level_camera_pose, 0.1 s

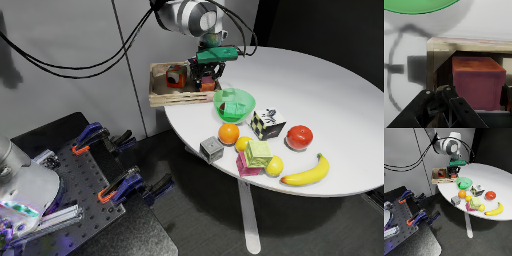R 62 434 688, 2 100 0, -98 2 -18, 51. Camera 493, 0 71 70, 100 0 0
R516609422502600500402502482051

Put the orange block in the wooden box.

R516611423503600502402503482011
